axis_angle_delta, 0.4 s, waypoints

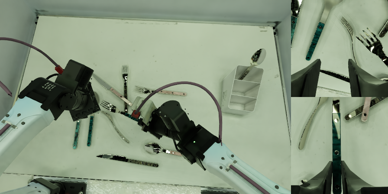R 253 9 95, 27 73 -63, 92 -39 -5, 12. L 278 196 118, 21 5 -98, 44 -90 5, 40. Camera 157 -4 749, 28 2 -96, 6 -100 -1

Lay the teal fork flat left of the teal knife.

right position: -0.5 6.2 2.6; rotation: -0.01 -0.30 -0.95 11.9; gripper: 0.0
left position: 0.2 -1.4 3.5; rotation: -0.33 0.50 0.80 16.9; gripper: 4.5
